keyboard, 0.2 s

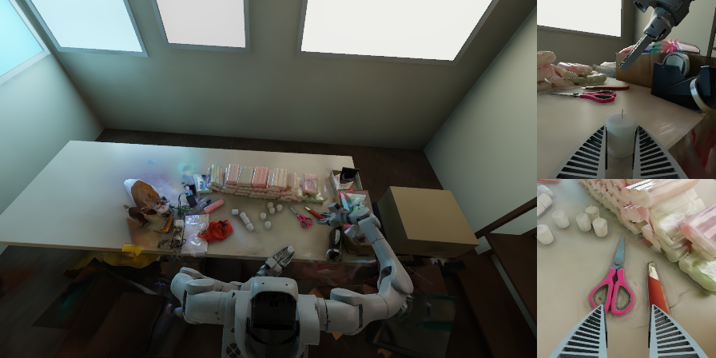R 357 1230 685, -47 78 41, 66 0 75, 56. L 165 1296 498, 70 16 69, 70 -1 -71, 35. Camera 1327, 2 78 63, 100 -3 0

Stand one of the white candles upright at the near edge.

R> z2 L> d1 f2 w1 x6
